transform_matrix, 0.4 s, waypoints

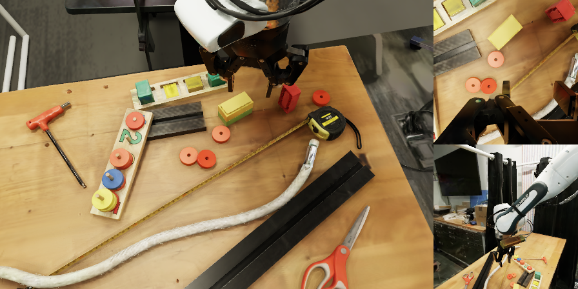R 555 144 181, -8 4 -100, 19 98 2, 49. Camera 869 92 601, -46 0 -89, 0 100 0
matrix: -0.979 0.188 -0.077 0.555 0.186 0.982 0.038 0.144 0.083 0.022 -0.996 0.181; gripper: 0.049

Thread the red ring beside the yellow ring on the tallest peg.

matrix: -0.990 0.142 -0.015 0.474 0.142 0.990 0.011 0.283 0.017 0.009 -1.000 0.119; gripper: 0.050
